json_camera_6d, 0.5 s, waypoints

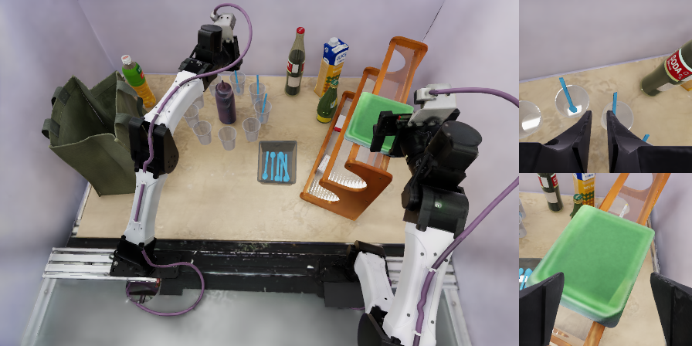R 311 -105 643, 5 -75 66, 100 -2 -10, 90. L -73 -384 963, 37 -57 73, 93 18 -33, 15. Camera 890, 0 -46 -89
{"right": {"position": [0.311, -0.105, 0.643], "rotation": [-0.084, -0.662, -0.745, 0.995, -0.019, -0.095], "gripper": 0.090}, "left": {"position": [-0.073, -0.384, 0.963], "rotation": [-0.059, -0.799, -0.599, 0.927, 0.178, -0.329], "gripper": 0.015}}

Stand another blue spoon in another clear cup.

{"right": {"position": [0.311, -0.105, 0.643], "rotation": [-0.084, -0.661, -0.746, 0.995, -0.020, -0.095], "gripper": 0.090}, "left": {"position": [0.012, -0.199, 0.937], "rotation": [0.066, -0.988, -0.137, 0.965, 0.098, -0.243], "gripper": 0.014}}
